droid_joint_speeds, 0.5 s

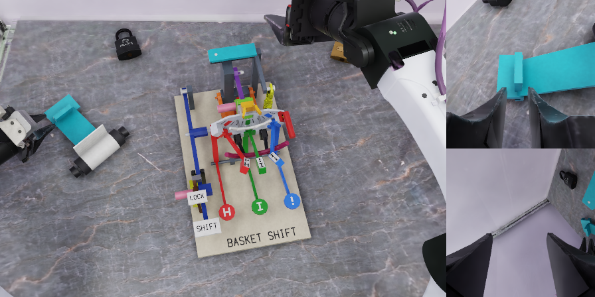R joints 20 110 114 -35 -1 103, 517 -72 340, 79 33 -51, -55 4 -83, 60. L joints 29 116 50 34 64 52, 442 387 64, 76 -61 -23, -65 -66 -38, 22. Camera 5 6 868, 42 1 -91, 0 -100 -1

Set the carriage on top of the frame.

[0.00, 0.00, 0.00, 0.00, 0.00, 0.00, 0.32, -0.06, 0.08, 0.02, 0.11, -0.05, -0.05, 0.75]
